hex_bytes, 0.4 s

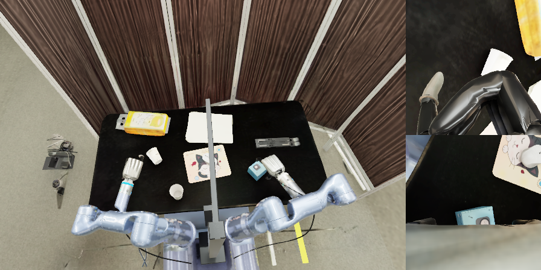R 291 1204 478, -41 91 5, -46 -26 85, 90, tips -22 74 136, -33 149 141, -31 78 86, -48 80 77, -59 83 58. L -392 1203 506, -8 88 46, 41 -39 82, 89, tips 12 78 132, 25 157 140, 27 83 82, 38 88 64, 54 84 56. Camera 1374, -2 87 50, 100 2 0

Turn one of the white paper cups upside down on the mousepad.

A438B49989838406E41BC8008008008008008008008008008008008008008008006E89919D48ABA47A9E203800800800800800800800800800800800800800800800
